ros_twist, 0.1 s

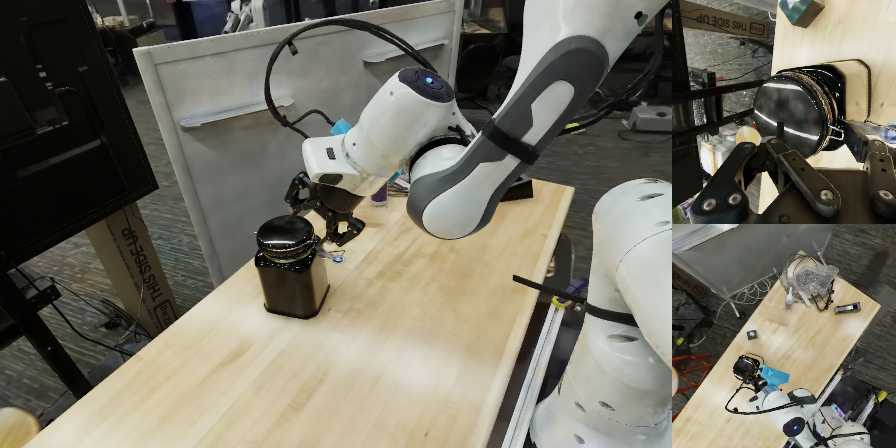R 492 -5 184, 60 7 -80, -79 -10 -60, 61. Camera 112 421 599, 48 -66 -58, -83 -55 -6

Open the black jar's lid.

twist: {linear: {x: 0.001, y: -0.003, z: -0.003}, angular: {x: 0.00, y: 0.00, z: 0.00}}
gripper: {position: 0.060}
